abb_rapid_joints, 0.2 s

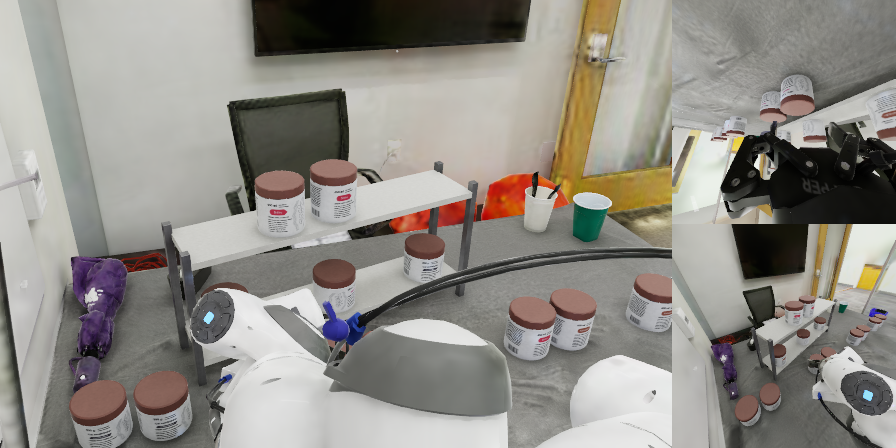R joints 110 65 -70 -128 26 151 74, 528 231 152, 50 -51 -70, 71 70 0, 88. Camera -259 433 843, 84 -26 -48, -29 -96 0
MoveAbsJ [109.6,64.8,-70.0,-128.3,26.2,150.6,73.6], vmax, fine, tool0;
g_MoveTo 88.2;

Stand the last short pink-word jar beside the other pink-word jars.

MoveAbsJ [108.0,64.8,-69.5,-127.8,25.3,152.1,72.8], vmax, fine, tool0;
